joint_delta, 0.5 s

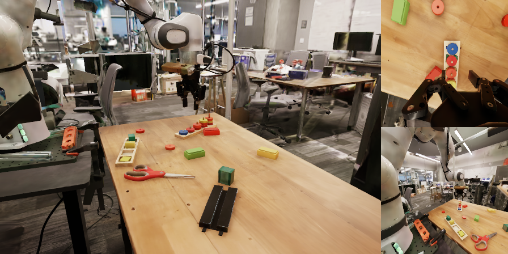R joints 0 26 5 -118 -3 142 -26, 589 43 116, -2 -2 -100, -54 84 -1, 52. Camera 329 -934 389, 24 91 -34, 97 -26 0

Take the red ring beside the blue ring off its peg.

R491519507504510526482499
